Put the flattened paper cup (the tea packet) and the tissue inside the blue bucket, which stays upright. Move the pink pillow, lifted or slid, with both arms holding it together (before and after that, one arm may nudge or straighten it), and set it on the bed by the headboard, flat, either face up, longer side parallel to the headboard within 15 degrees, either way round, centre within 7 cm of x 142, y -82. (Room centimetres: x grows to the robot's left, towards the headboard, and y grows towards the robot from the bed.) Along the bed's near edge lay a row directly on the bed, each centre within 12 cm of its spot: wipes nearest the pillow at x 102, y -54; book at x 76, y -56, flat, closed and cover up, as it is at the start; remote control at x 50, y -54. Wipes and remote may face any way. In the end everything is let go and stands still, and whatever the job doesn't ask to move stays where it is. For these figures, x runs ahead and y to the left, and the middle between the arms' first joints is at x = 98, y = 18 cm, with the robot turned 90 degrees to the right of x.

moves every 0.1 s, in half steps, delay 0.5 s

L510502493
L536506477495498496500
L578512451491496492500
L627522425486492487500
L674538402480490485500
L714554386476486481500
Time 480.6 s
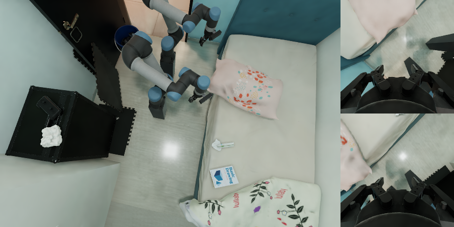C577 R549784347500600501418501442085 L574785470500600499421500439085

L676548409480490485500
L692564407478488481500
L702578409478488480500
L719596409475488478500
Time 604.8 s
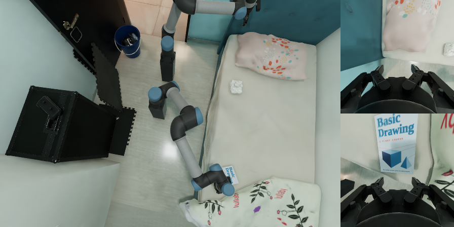C577 R586836190496600497517498401085 L657778519517598501489503401085

R493540497
R495542498
R495546498496500498500
R496536500
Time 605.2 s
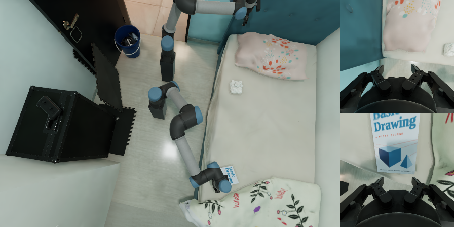C577 R584841189498600492518493402085 L657778519517598501489503401085

R496538500
R497540501
R499540502
R508534501500498500500
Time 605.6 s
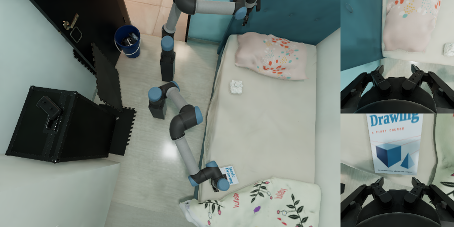C577 R583846189498599490518491402085 L657778519517598501489503401085

R516526503500496500500
R524518504500494500500
R531510503500492500500
R540504504500488500500
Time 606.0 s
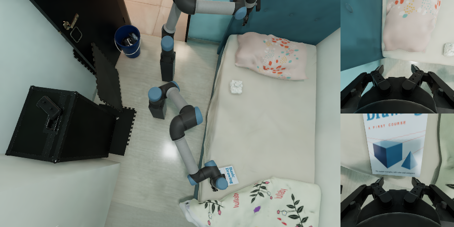C577 R583850189498599489518490402085 L657778519517598501489503401085

R544500504500486500500
R550498505500484500500
R552498505500482500500
R550498505500484500500
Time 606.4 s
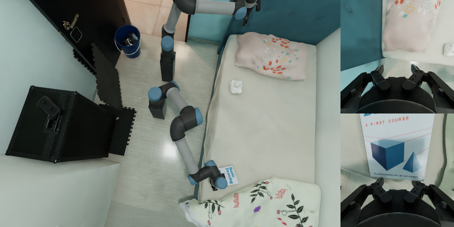C577 R584854189498599489519490402085 L657778519517598501489503401085

R550498507500484500500
R551498507500482500500
R552498510500482500500
R554498511501482498500
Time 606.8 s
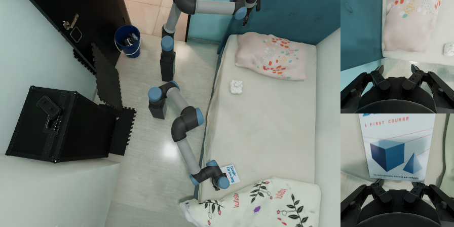C577 R589854189499599489524490404085 L657778519517598501489503401085

R554498511501480498500
R556498512501480498500
R556498512500480500500
R548498510500484500500
